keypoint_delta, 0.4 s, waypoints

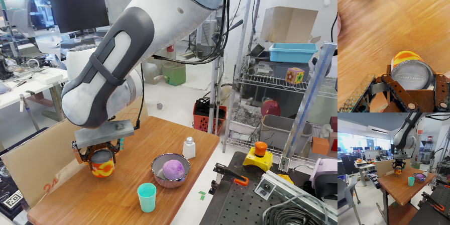R -199 465 501, -3 100 0, -88 -2 -47, 65. Camera 529, 0 50 87, 100 0 0

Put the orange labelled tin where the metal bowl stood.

R550493562466498489549502511
